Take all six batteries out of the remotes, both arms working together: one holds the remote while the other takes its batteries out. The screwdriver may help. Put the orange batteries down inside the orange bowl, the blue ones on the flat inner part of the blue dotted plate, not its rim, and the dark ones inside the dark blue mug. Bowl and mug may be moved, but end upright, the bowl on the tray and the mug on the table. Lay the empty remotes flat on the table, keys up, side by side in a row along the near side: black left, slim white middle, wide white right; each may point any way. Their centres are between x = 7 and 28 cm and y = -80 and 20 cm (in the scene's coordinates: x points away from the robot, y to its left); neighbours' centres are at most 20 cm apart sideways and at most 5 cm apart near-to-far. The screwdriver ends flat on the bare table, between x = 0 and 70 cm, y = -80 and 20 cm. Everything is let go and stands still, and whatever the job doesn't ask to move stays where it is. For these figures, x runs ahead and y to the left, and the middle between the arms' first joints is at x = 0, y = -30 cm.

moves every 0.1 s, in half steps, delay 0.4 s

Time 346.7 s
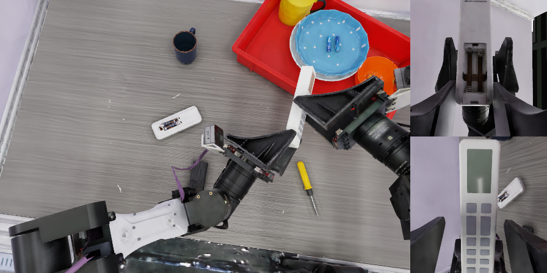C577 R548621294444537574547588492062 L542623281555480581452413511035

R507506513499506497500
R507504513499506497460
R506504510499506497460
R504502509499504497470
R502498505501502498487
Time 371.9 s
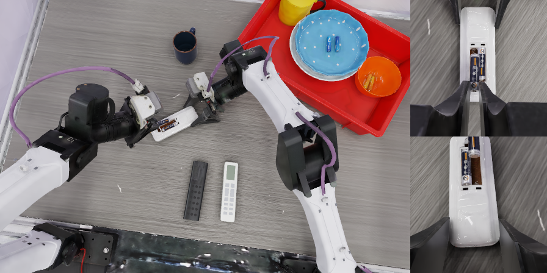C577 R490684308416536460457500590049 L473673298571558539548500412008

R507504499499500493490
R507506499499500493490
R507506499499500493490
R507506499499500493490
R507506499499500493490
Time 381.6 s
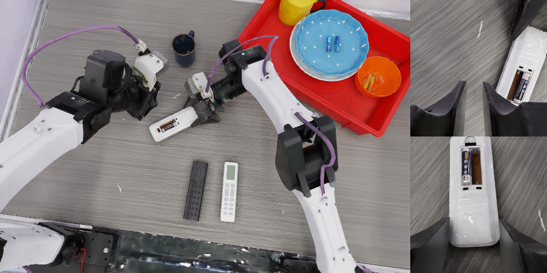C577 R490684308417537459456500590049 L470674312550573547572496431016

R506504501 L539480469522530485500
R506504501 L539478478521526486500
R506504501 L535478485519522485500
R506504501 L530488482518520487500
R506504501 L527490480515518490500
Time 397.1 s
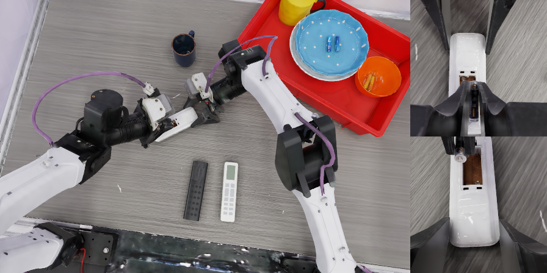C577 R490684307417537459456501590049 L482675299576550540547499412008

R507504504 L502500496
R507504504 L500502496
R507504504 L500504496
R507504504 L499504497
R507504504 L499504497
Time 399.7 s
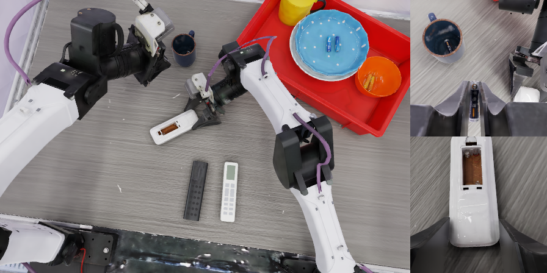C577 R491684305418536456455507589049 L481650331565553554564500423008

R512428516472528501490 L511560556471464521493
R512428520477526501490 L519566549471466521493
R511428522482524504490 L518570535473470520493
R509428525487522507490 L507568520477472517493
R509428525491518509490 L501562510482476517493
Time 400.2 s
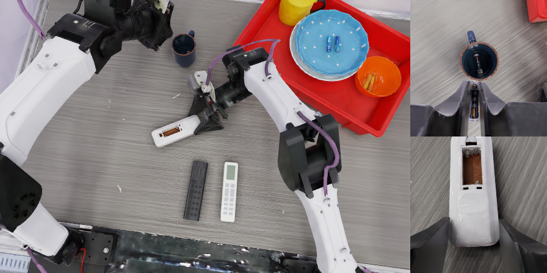C577 R493683302416533457464525590049 L482648348550562560578499437008

R508426527494516511490 L500554509485480515493
R506426526498514512490 L501546512488484514493
R507426524500514513490 L501544510489486512493
R507426524503512515490 L500544509489486512493
R507426524503512515490 L501544507490488510493
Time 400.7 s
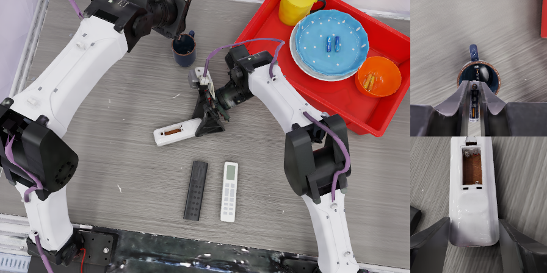C577 R494682301416535460475541588049 L488654355538571560585498448008

R506426526505512516490 L502546505490488510493
R506426526507510517490 L498542504490490510493
R504426527508510518490 L495538502491492509493
R503426529510508519490 L493534501493494510493
R503426529512508520490 L490532497493494510493
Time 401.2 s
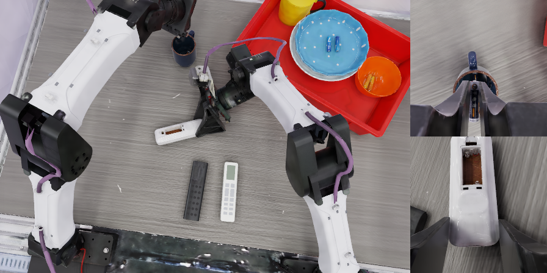C577 R495682301415536461480548586049 L490657357534573560588499452008

R503426529512506520490 L491532500493494508493
R501428528514506521490 L491532500493496508493
R494428524514504521490 L494532499493496508493
R486434513512500520490 L495522497496498507493
R480446503508498518490 L498508499
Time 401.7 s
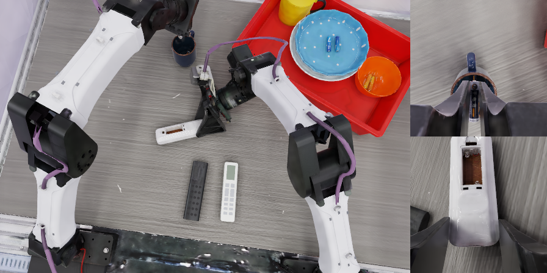C577 R496682301415536462483550585049 L491658358532574559589499454008

R482470495500498516490 L500494500
R487490495496498512490 L502492501
R492500493494498506490 L499492502
R495504493494498503490 L502492501
R497508494 L500492500
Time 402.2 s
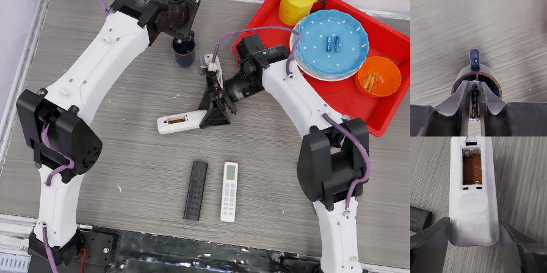C577 R498674305412535467484543589049 L490663357527577557590501456008

R497510496 L500492500
R497512496 L502492501
R499512497 L500492500
R498512499 L500492500
R498512499 L500492500
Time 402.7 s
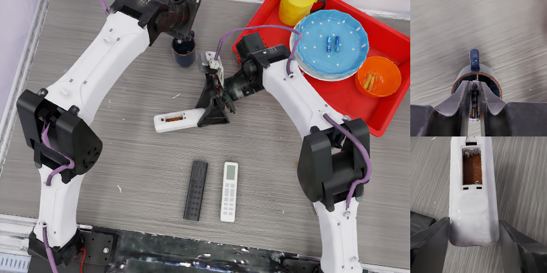C577 R497671305411530467482542589049 L490663357527577557590501456008

R500508500 L500494500
R502504501 L500494500
L500494500
L499494502
L500494500
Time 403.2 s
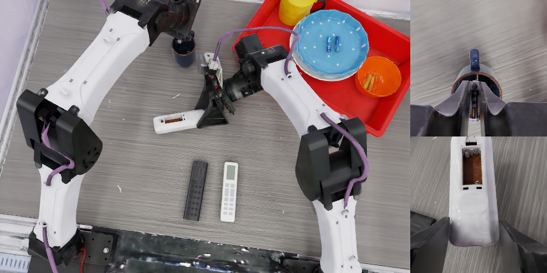C577 R496673304411530466481544588049 L490663357527577557590501456008

L500494500
L500496500
R508494498489508492490 L498506495497500501493
R513488493475516487490 L497520489495500502493
R519484490463522480490 L498530487491500504493
R525474488459526475490 L498538487489500503493
R526458494461528475490 L500540491491500504493
R527450496462530473490 L500550491488502505493
R532452499462530473490 L500560491485500508493
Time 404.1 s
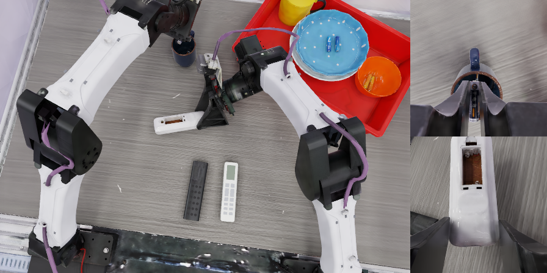C577 R497674303411530465484551584049 L490664357527578557590501456008

R534460500461532472490 L499568493485500508493
R534466496459532471490 L499574493482500508493
R534470491455532469490 L499576493482500508493
R533468493457532470490 L499572493485500508493
R533466493460532469490 L499566493485500508493
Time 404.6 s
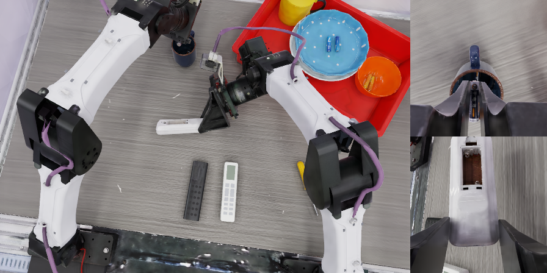C577 R499670300411533469503573568049 L490665356526579556590501456008

R535466489457532470490 L499562493485500506493
R535466489455532469490 L499566493485500508493
R536468488455532469490 L500564491485500508493
R536470483452532467490 L500556491487500507493
R537470481452532467490 L500550491488500505514
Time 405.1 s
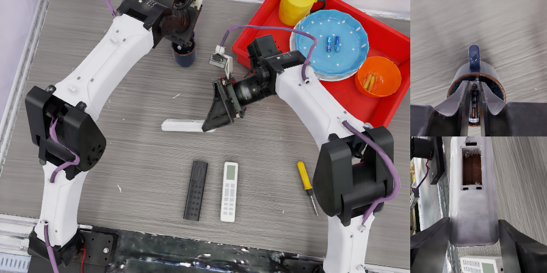C577 R504667298412538473524586545049 L490669356525581553590501456008

R538468480452532467490 L499546493488500505508
R538468480452532467490 L499546493488500505506
R539468478452532467490 L499546493490500506500
R537470477452530467490 L499532493492500502500
R537470477452530467490 L497514489
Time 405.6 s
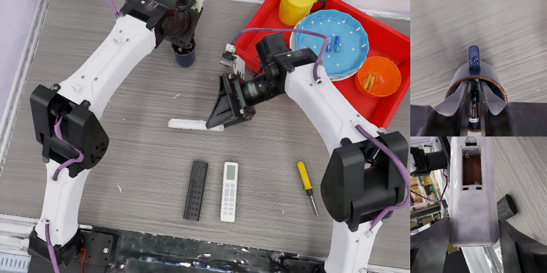C577 R508663296414544475541590516049 L490672356524582552590501456013

R537470477452530467490 L496488491500500500500
R538466480452532467490 L497472494
R531470485466524475490 L496456491506500497500
R525474488481518481490 L496440491510500494500
R518480492491510486490 L493422487514500491500
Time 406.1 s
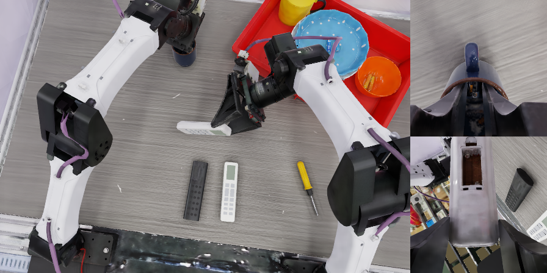C577 R512660293417550474555582484049 L489676355523584549590501455016

R515482494497506489490 L497400494522500489500
R515484494500506491490 L491388484528500486540
R515486497502504492490 L487386473531500485540
R513486498504504493490 L482396454533504489540
R511492497 L479412438532506495525
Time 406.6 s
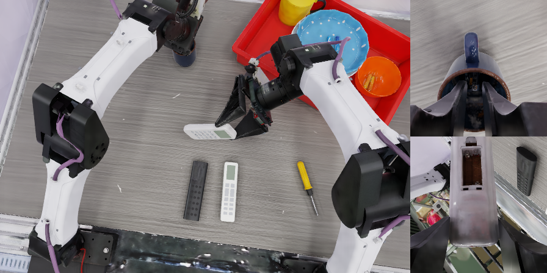C577 R515658291420553473559572465049 L488675352522585548590501455016

R506504497 L484428441532508499517
R503510495 L487426443538510502507
R501512498 L487418448543512505500
R500508500 L482418440545512506500
R499506502 L486420438546512507500
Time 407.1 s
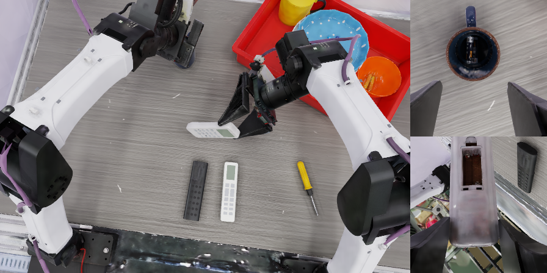C577 R516654291421556476561571465049 L484662342527578556589502455071

R499506502 L490428433548512508500
R499506502 L495440443545510509500
R499506502 L499452438546510511500
R499504502 L504458438548510512500
R499504502 L503466445544508510500
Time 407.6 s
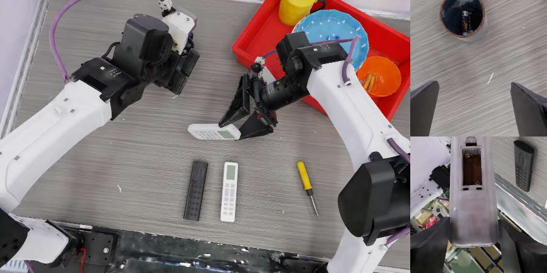C577 R517655291421557475562570464049 L481654327529569567585514449075

R499504502 L506466442544508510500
R497504501 L507464445548506508500
R499504502 L504470450544504508500
R499504502 L508472443545506509500
L510472444546504507500
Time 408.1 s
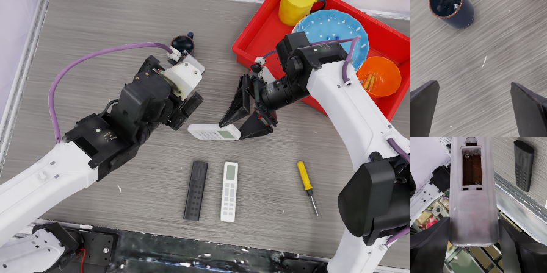C577 R517655291421557475562570464049 L483652311532557576577531444075

L506474451543504505500
L514484449543504505500
L520488454543502505500
L519494456541500504500
L528506456541502504500
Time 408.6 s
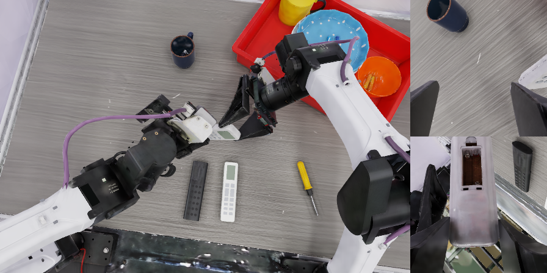C577 R517656291422557475562569464049 L487652297535543583568549446075

L525514466537498504500
L523516474533498502500
L519506478528496499500
L513494484525496495500
L509490496522496494500
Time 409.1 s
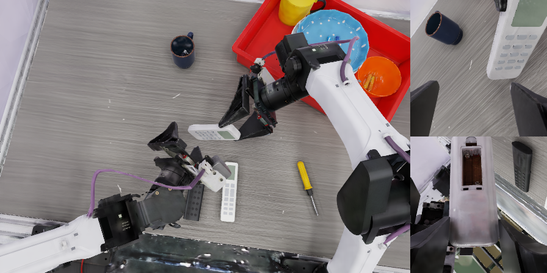C577 R517656291422557475562569463048 L494655285541528587560564451075

L506494506516496495500
L503498511514496496500
L503498511511496497500
L506498510510498499500
L508498511508498498500
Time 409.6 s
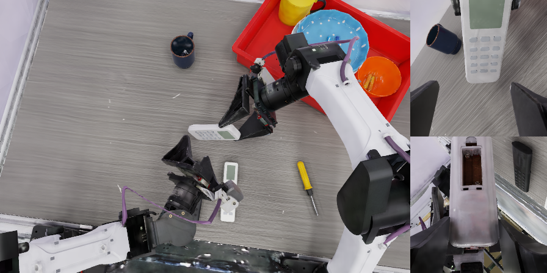C577 R517656291422557475562569463048 L500659281543518589556572459075

L509496512508498498500
L509492509507498495500
L508486507507498495500
L506480506507498492500
L503480506504498493500
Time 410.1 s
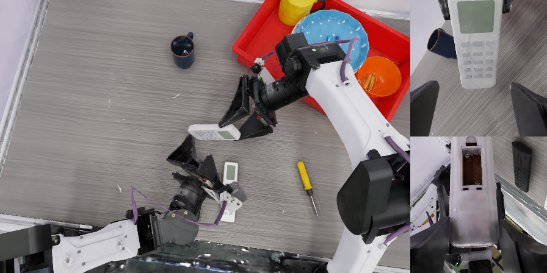C577 R517656291422557475562570464048 L502661282543515589555574461075

L502482505504498493500
L502484505503498495500
L502486505503498495500
L500488504
L498492504
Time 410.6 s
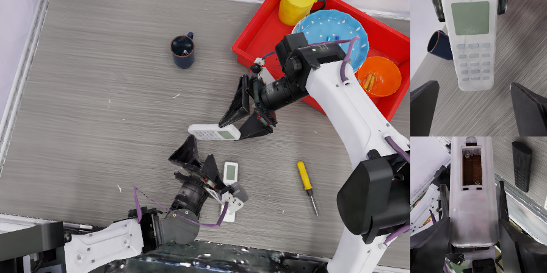C577 R517656291422557475562570464048 L502662282543513589554575463075

L498496504
L497498501
L499500502
L504506518501498498500
L509512530
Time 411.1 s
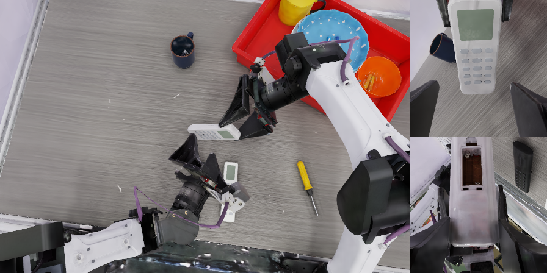C577 R517656291421556475562570464048 L503660282543511589556574464075

L513518539502498496500
L515522535
L517518527
L519510519
L517506516
L516510513
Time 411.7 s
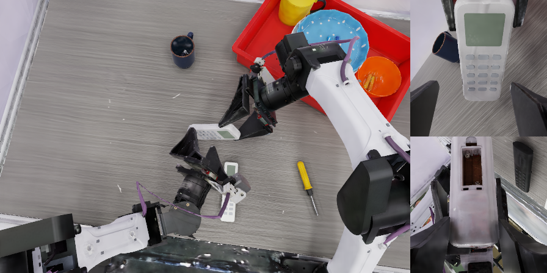C577 R517656291421556475562570464048 L503661287539510591559574467075

L515512515
L515514515
L513514514
L510514507
L508514502
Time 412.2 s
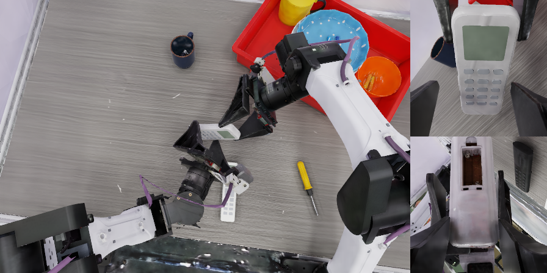C577 R517656291421556475562570464048 L505661291540508591560573468075

L507514499
L507514499
L507514499499504502460
L507512499499502502460
L504506500500502500470
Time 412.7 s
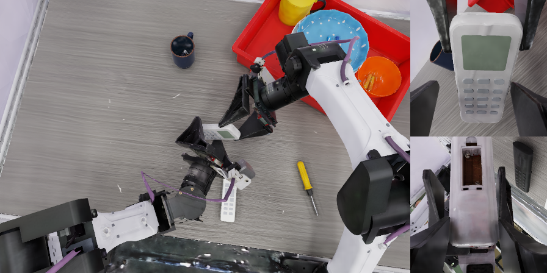C577 R517656291421556475562570464048 L506661293540508591560573467075

L500502500500500500487
L498500499500500500487
L498500499500500500487
hold
hold
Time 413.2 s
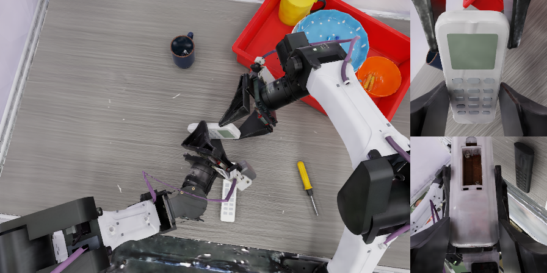C577 R517655291421556475561571464048 L507663293541509591558574466048

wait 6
R501502498498500499524
R501502498498500499524
R501502498498500499521
hold
hold
hold
hold
R522486505
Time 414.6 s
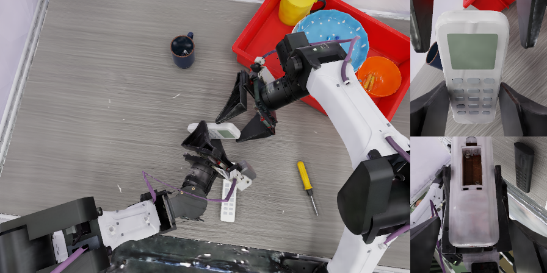C577 R517655291421556475561571464071 L507663293541509591558574466048

R543470512
R563456518
R577456521
R582480504505500487500
R580500486513502475500
R577512476522504464500 L511494488486492497490
R580504475533504461500 L522488476472482494490
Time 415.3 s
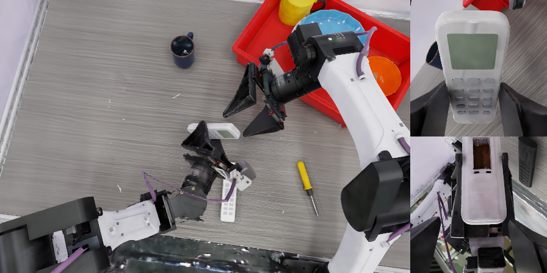C577 R522649294420556478560572464071 L507663293541509591558574466048

R582496487545504458500 L536478463460476490490
R585500498548506458500 L543464455456470485490
R588512502544508456500 L534478450451468490490
R588518505544508456500 L516502449446464498490
R589520507544508456500 L503520447444462504490
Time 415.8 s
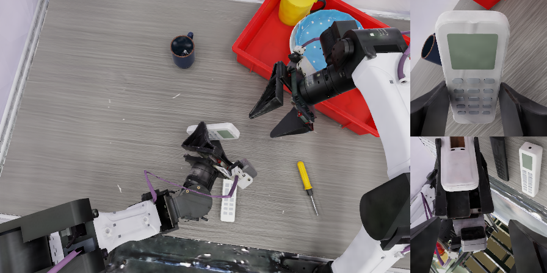C577 R536646292428568484568565467071 L508664292538515591559572463048

R591516508544508456500 L498526444445462505490
R592512511547508455500 L497538442445462505490
R591512513547508455500 L494552440445464509490
R593512514546508452500 L493554437445466509490
R593510516546508452500 L497546435444466506490
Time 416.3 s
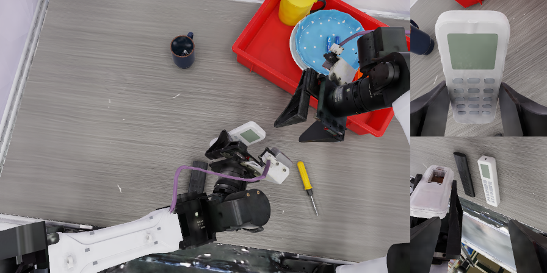C577 R550645289446584505581554476071 L520655285529535589574551456048

R594508519546508452500 L499538434445466505490
R597506518546510452500 L500536432445466505490
R599504519546510452500 L501536430445468505490
R600500522549510451500 L500538429447468505490
R599498524549510451500 L499538431447468505490
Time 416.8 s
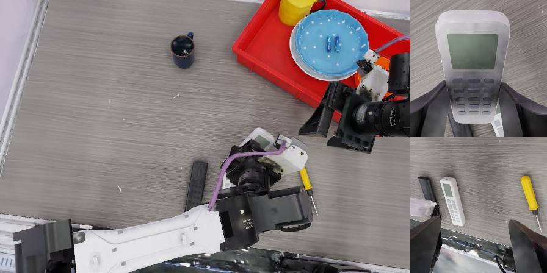C577 R564644286467590527590538482071 L526660277516560578584534457048

R600496525549510451500 L498538433447468505490
R599492526547510450500 L500544432445468505490
R599490526548510449500 L503550431445468505490
R575488529538508459500 L504556434445466505490
R554488531529504472500 L504560438445464505490
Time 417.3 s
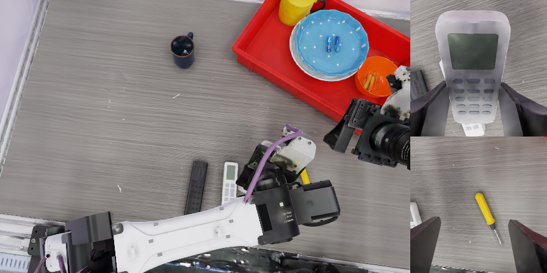C577 R578645283490587549596521483071 L534665267509581558592516464048

R535484532519502481500 L504560443447466505490
R526492528514502487500 L503558447450468505490
R522498523511502488500 L495560459463476505490
R519498519510502490500 L489562469476482507490
R517498518509502491500 L484554480486490509490
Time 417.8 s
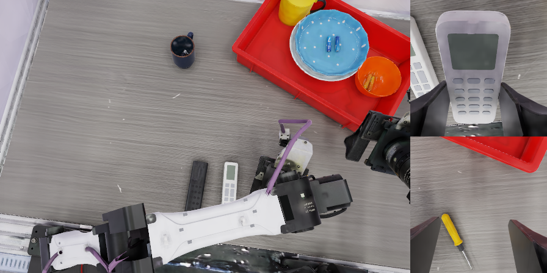C577 R589644283507577563598506482071 L541675257506594532597502476048

R513496514507502495500 L484548487493492510490
R508494511506502497500 L484542491495494509490
R503498506 L481538494496494512490
L479532493496496512490
L478524495496496512490
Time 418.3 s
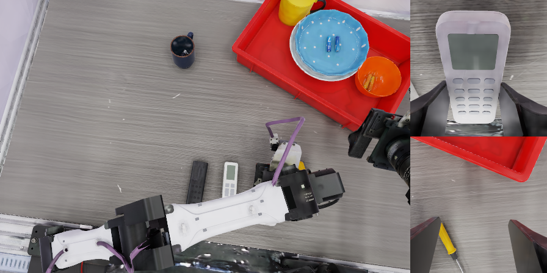C577 R591644285511574566598502482071 L543684252505599516599497486048

R496502498 L476520494498496512490
R496502498 L474518493497496514490
R496502498 L473516495497496514532
R496502498 L472516494497496514532
R496502498 L474514493498496512528
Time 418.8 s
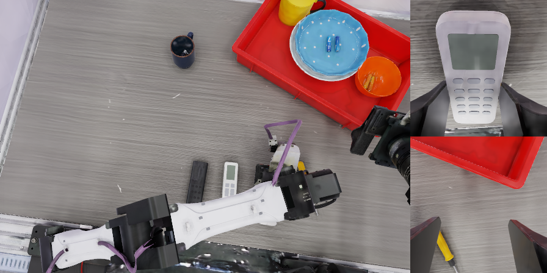C577 R592643286512572568598501481071 L544687251507599516599496487048

R496502498 L478510495499498511500
L481506497497498510500
L486506497499500506500
L492504498
hold
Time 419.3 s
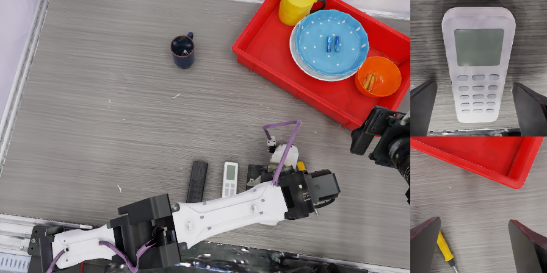C577 R592643286512572568598501481071 L543689251505599515599497488079

hold
L501480503
L501462503
L499444502
L504428502
L509414505
L508408502
